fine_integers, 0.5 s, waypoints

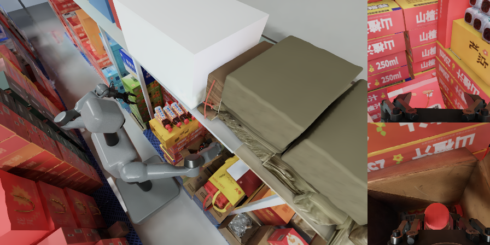R 603 -157 338, 1 47 -88, 98 -16 -7, 38. L 296 451 643, 76 -31 -57, -37 -93 1, 89. Camera 97 -615 1795, 30 46 -84, 83 -56 0
60257,-15720,33780,-21051,-17565,-4505,3837,29585,45052,64316,25907,-4954,13454,8940

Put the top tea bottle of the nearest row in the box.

60265,-15527,33331,-21043,-17579,-4516,0,29585,45052,64316,25907,-4954,13454,8940
